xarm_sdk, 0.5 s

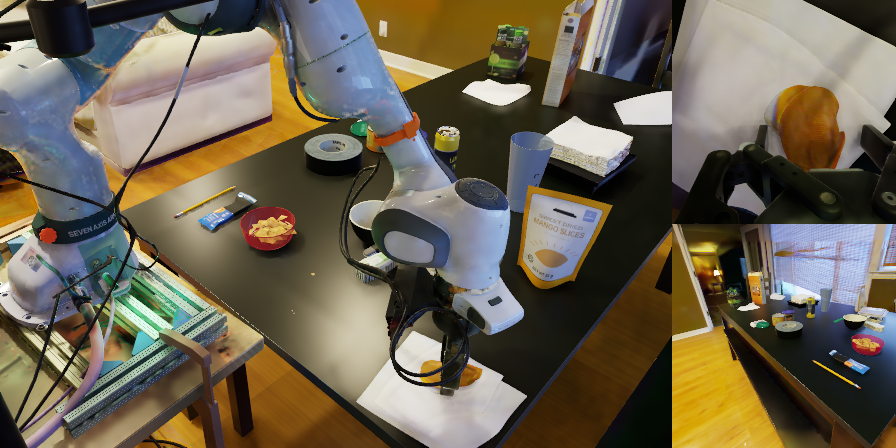R 272 -560 8, 0 1 -100, 89 46 0, 87. Camera -312 -816 716, 63 53 -57, 65 -76 0
arm.set_servo_cartesian([271.7, -560.4, 7.6, 179.9, -0.5, 117.1])
arm.set_gripper_position(844)

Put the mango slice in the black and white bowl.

arm.set_servo_cartesian([274.2, -565.4, 6.9, 179.9, 0.1, 117.5])
arm.set_gripper_position(850)
